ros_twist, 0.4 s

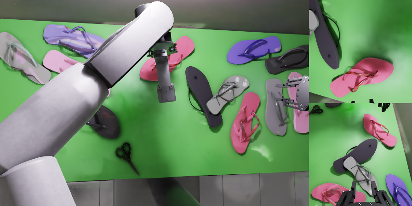R 370 -238 282, 14 54 -83, 99 -14 8, 29. L 504 67 151, 9 -25 -96, -13 96 -26, 29. Camera 302 203 848, 7 -15 -99, -1 -99 15

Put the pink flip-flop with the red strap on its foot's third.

right_twist: {linear: {x: 0.019, y: 0.036, z: 0.009}, angular: {x: 0.06, y: 0.17, z: -0.09}}
right_gripper: {position: 0.030}
left_twist: {linear: {x: 0.026, y: -0.031, z: -0.038}, angular: {x: 0.12, y: -0.24, z: -0.57}}
left_gripper: {position: 0.030}
